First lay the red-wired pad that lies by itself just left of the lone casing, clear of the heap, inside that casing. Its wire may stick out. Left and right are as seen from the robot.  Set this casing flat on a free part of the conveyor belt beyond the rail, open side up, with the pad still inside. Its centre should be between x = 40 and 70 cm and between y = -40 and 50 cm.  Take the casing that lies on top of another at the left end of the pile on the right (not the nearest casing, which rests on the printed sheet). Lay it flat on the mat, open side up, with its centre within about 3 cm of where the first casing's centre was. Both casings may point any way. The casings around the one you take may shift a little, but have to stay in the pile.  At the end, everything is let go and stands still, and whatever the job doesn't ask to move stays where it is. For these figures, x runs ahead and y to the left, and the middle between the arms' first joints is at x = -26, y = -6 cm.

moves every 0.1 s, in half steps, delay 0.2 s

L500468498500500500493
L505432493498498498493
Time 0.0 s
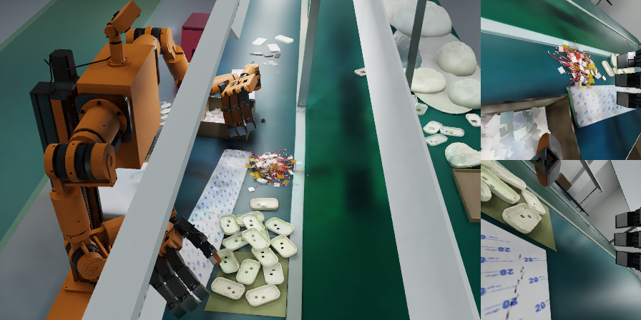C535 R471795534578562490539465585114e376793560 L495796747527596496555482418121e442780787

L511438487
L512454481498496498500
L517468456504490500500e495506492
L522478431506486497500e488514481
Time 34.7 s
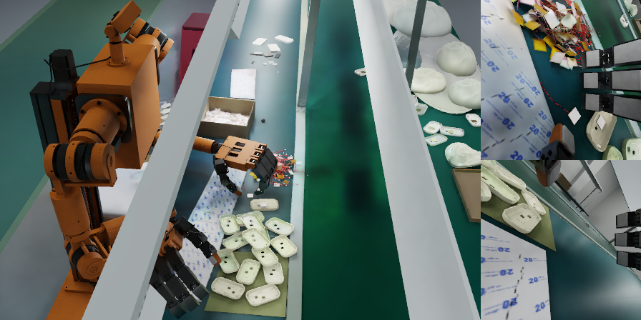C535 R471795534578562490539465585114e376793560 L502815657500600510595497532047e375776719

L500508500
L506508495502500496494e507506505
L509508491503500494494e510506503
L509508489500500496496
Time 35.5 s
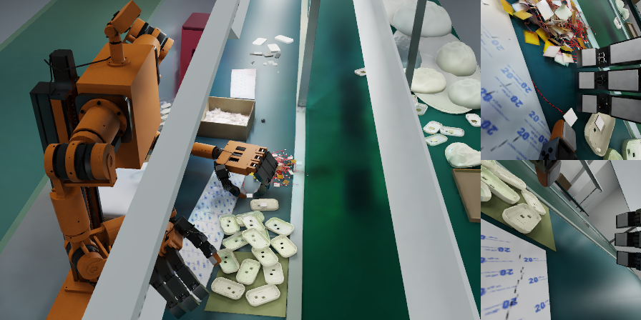C535 R471795534578562490539465585114e376793560 L505818655507599510594490532027e378777717

L500506500502500500494
L500504502e503506512
Le503506512
hold
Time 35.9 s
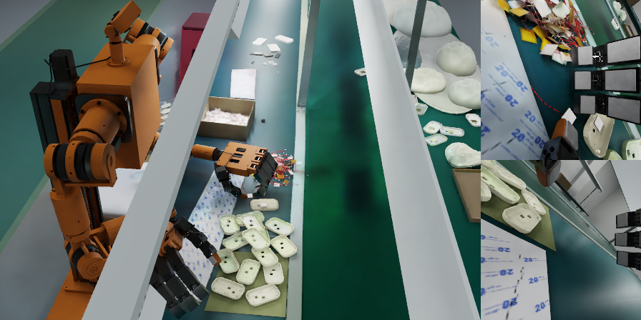C535 R471795534578562490539465585114e376793560 L506818654508599511594489532023e378777716

hold
hold
L500498500
L500492500500498502500
L502486502
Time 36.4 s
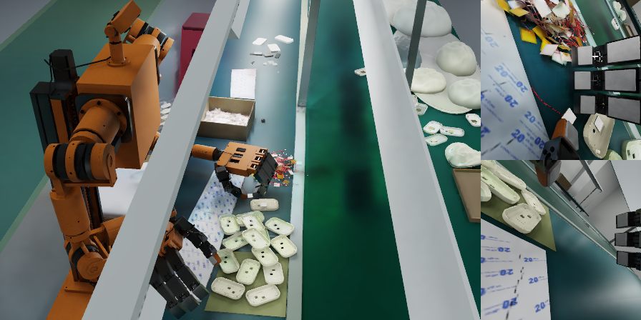C535 R471795534578562490539465585114e376793560 L506818654508599511594489532022e379778717

L502480500
L506478497502504500500
L507478493500508500500
L514486484500518502500
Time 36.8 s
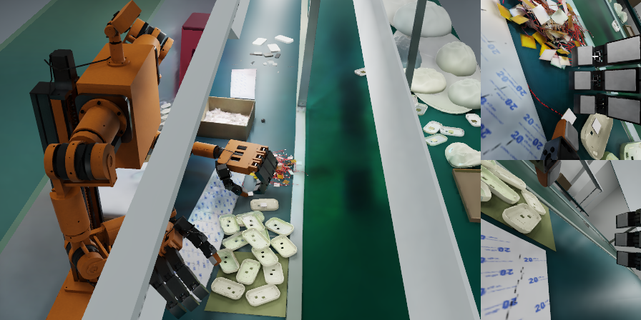C535 R471795534578562490539465585114e376793560 L506815655506599512594490532022e381780720

L520492478502526502500
L525494475504532500500
L529494473502536500500
L531492474502536498500
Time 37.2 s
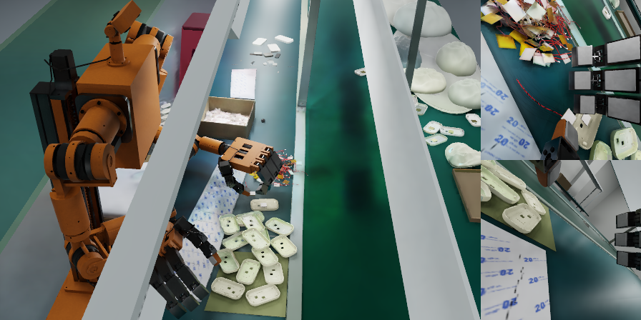C535 R471795534578562490539465585114e376793560 L509812650507599511598492518022e393787732

L526494477502532498500
L524500481502530500500
L524500479502530498500
L522502481502528498500e592474530
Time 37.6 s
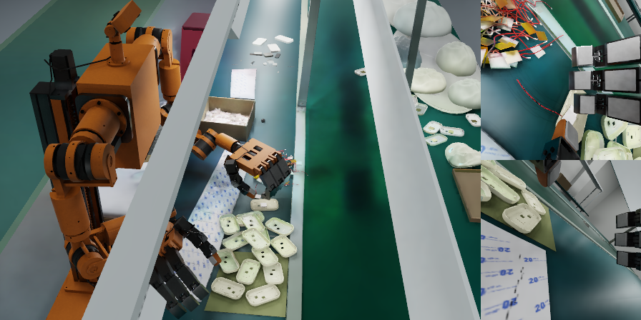C535 R471795534578562490539465585114e376793560 L514812644508599509599493489023e425791754

L520502482500526498500e574474514
L519510490503522494500
L513502490500518498500
L508502495500508498512
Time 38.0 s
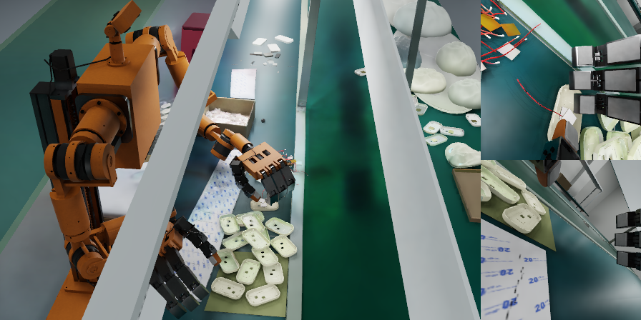C535 R471795534578562490539465585114e376793560 L517814640510599507596492472023e441786760

L502498498500502498512e493506489
L500498500
L502496502
hold
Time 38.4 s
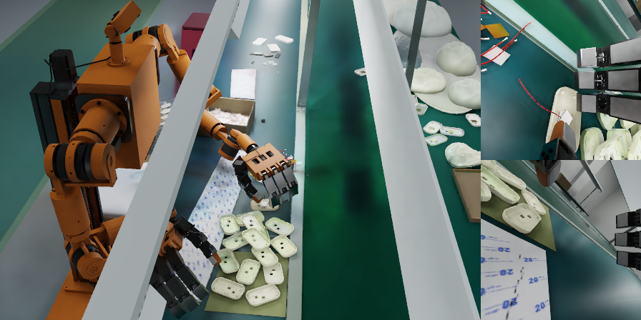C535 R471795534578562490539465585114e376793560 L518814640512599507594491466034e446784760

hold
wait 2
L500488498500500502505
L500474498500500500505
L502478500502502498508
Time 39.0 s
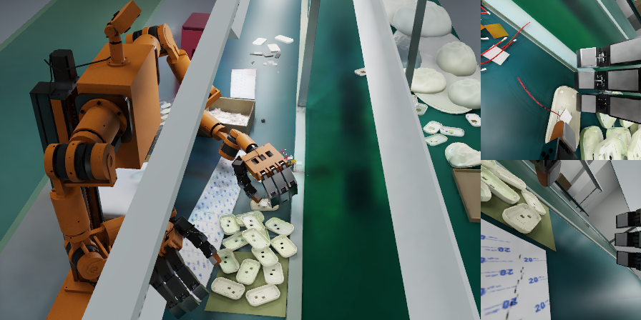C535 R471795534578562490539465585114e376793560 L518813639511599507594492466036e446784760

L500486502504506498509
L501490508509526489512
L504494514512544483513
L504494516516556478514
